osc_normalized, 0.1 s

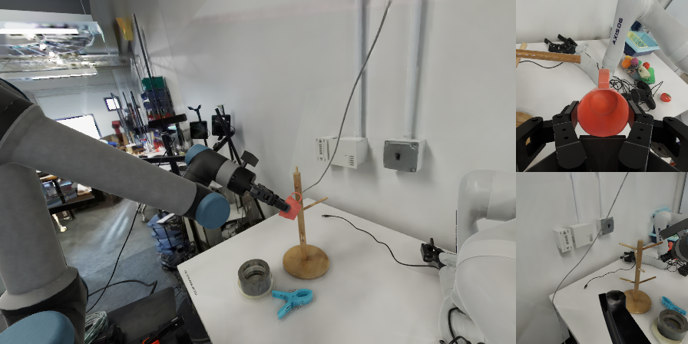R 526 -26 305, 46 -73 -51, -59 -68 43, 54. Camera 224 -415 576, 49 81 -32, 82 -56 -15

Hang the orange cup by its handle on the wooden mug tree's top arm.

[0.019, 0.008, 0.034, 0.002, -0.028, -0.011, 0.68]
